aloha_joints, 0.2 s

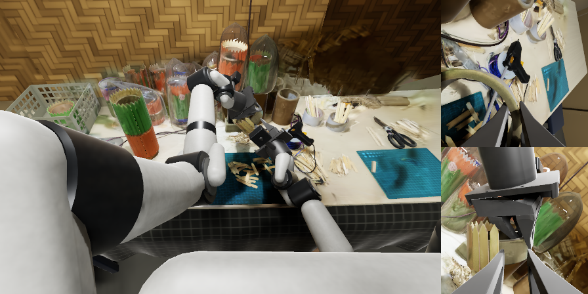R joints 17 14 -14 -114 -40 -8 -3, 581 -66 204, 92 36 11, 19 -69 70, 22. L joints -25 -24 12 -73 15 74 -17, 661 -68 202, 39 -74 -54, -20 -64 74, 10. Torso joints 621. Base. Camera 61 59 630, 70 -1 -71, 0 -100 1
[-0.441, -0.424, 0.208, -1.270, 0.266, 1.298, -0.288, 0.11, 0.291, 0.244, -0.237, -1.998, -0.702, -0.131, -0.053, 0.24, 0.621, 0.000, 0.000, 0.000]

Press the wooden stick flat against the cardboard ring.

[-0.426, -0.373, 0.138, -1.309, 0.312, 1.309, -0.282, 0.00, 0.336, 0.281, -0.201, -2.059, -0.673, -0.127, -0.083, 0.26, 0.621, 0.000, 0.000, -0.001]
